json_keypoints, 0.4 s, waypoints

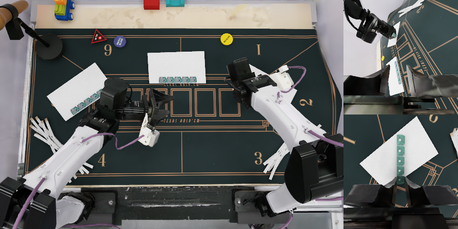R 376 -287 33, 22 -62 -75, -93 -36 2, 23. L 319 21 132, -3 -95 -32, -70 25 -67, 50. Camera 209 17 813, 12 -1 -99, -1 -100 1
{"right": {"points": [349.2, -212.8, 123.1, 395.9, -279.4, 32.3, 355.7, -295.1, 33.3]}, "left": {"points": [322.7, 135.0, 170.6, 294.5, 29.9, 109.1, 343.4, 12.7, 155.4]}}

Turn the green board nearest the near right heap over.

{"right": {"points": [350.6, -212.5, 150.2, 398.5, -279.9, 61.3, 364.9, -293.0, 60.5]}, "left": {"points": [321.8, 128.6, 184.1, 295.8, 22.6, 123.4, 341.2, 5.7, 173.6]}}
